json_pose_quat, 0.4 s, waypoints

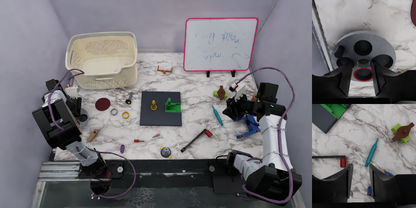R 233 -283 175, 57 48 -67, 64 -77 0, 34. L 269 465 40, 26 2 -97, 3 -100 -1, 40. Camera -168 55 940, 49 -1 -87, -1 -100 1
{"right": {"position": [0.233, -0.283, 0.175], "rotation": [0.139, -0.859, -0.312, -0.381], "gripper": 0.034}, "left": {"position": [0.269, 0.465, 0.040], "rotation": [0.006, -0.991, -0.016, -0.131], "gripper": 0.040}}

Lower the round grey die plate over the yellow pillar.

{"right": {"position": [0.233, -0.284, 0.175], "rotation": [0.139, -0.859, -0.313, -0.381]}, "left": {"position": [0.315, 0.418, 0.148], "rotation": [-0.001, -0.992, 0.022, -0.122], "gripper": 0.000}}
